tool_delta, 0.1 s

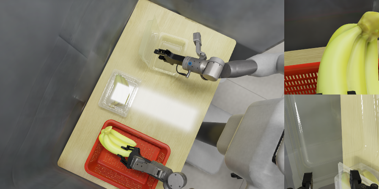R 82 900 286, -74 54 39, 47 84 -26, 42. L -80 899 -138, -84 41 35, 41 6 91, 28. Camera 1104, 1 99 12, 100 -1 0

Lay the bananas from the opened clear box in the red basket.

R494468511493501500501 L484467496508498496472
